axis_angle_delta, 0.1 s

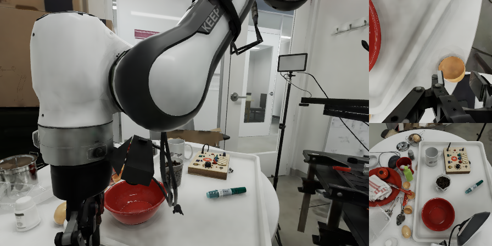R 583 323 74, 1 0 -100, -57 82 0, 36. Camera 350 484 336, 39 -90 -19, -91 -41 2

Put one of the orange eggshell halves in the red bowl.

rotation: 0.49 0.83 -0.27 0.1; gripper: 6.4
